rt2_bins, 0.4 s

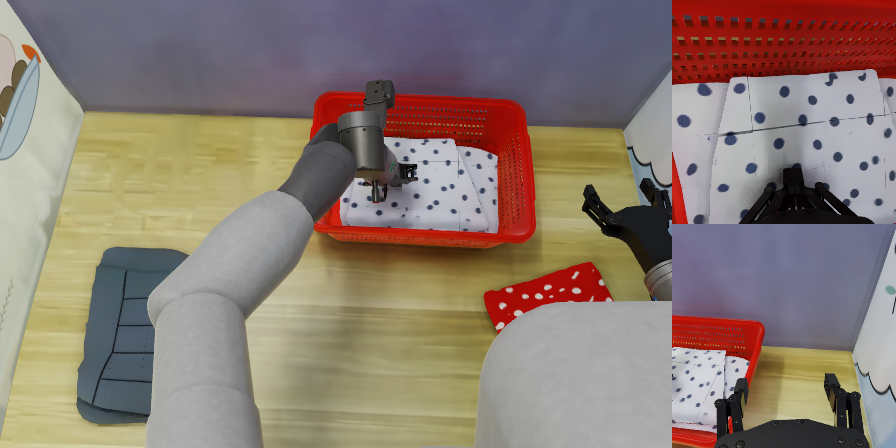R 462 -231 218, 95 14 -27, 14 -99 -2, 72. L 583 47 34, 33 -28 -90, -6 -96 28, 0. Camera 28 147 980, 45 0 -89, 0 -100 0

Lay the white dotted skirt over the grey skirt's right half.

0 128 128 128 128 128 128 0 130 132 139 135 128 128 255
